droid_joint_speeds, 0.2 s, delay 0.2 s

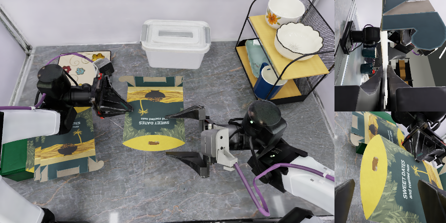R joints 33 69 29 35 -58 -39, 201 -13 228, -3 100 -3, 82 4 57, 84. L joints -7 102 43 57 82 -88, 289 96 209, 1 -100 0, 2 0 100, 2. Camera -2 -8 707, 49 1 -87, 0 -100 -1

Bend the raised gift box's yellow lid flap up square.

[-0.09, 0.08, 0.28, -0.16, -0.07, 0.70, 0.00, 0.00, -0.01, 0.00, -0.01, -0.01, 0.01, 1.00]
